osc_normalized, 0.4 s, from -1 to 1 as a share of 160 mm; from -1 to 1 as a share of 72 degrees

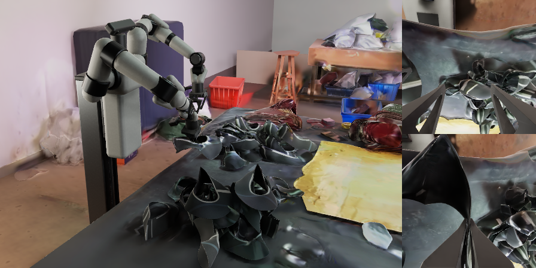R 211 237 139, -7 36 -93, 9 93 35, 5. L 173 406 239, 3 1 -100, -8 100 0, 70. Camera 924 -1587 887, -33 88 -34, 94 35 0

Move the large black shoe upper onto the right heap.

[-0.014, -0.012, -0.002, -0.013, 0.009, -0.003, 1.00, 0.000, 0.000, 0.000, 0.000, 0.000, 0.000, -0.60]
